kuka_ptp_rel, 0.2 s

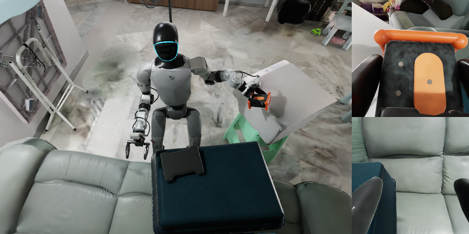R joints -6 -7 -5 -6 3 18 -1, 389 -175 840, 99 -8 -9, -9 -99 -5, 78. L joints 22 19 68 -36 -60 55 31, 128 473 948, 50 83 -25, 86 -50 10, 71. Camera 768 18 1760, -55 0 -83, 1 100 0

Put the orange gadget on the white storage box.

L: PTP_REL {A1 -0.30, A2 9.05, A3 10.34, A4 8.65, A5 -13.78, A6 11.50, A7 15.17}
L: GRIP(29.1)
